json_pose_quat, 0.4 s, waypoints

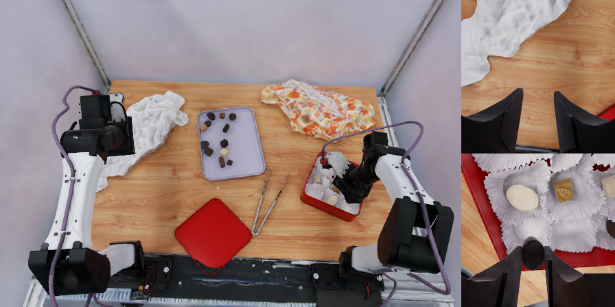R 229 -331 78, 11 24 -96, 85 -52 -3, 24. L 288 335 239, 63 7 -77, 12 -99 0, 32. Camera -168 14 976, 51 3 -86, 4 -100 -1
{"right": {"position": [0.229, -0.331, 0.078], "rotation": [0.078, -0.866, -0.483, -0.109], "gripper": 0.024}, "left": {"position": [0.288, 0.335, 0.239], "rotation": [0.020, -0.940, -0.054, -0.337], "gripper": 0.032}}

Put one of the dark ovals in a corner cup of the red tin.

{"right": {"position": [0.231, -0.337, 0.075], "rotation": [0.066, -0.865, -0.487, -0.102], "gripper": 0.013}, "left": {"position": [0.288, 0.335, 0.240], "gripper": 0.031}}
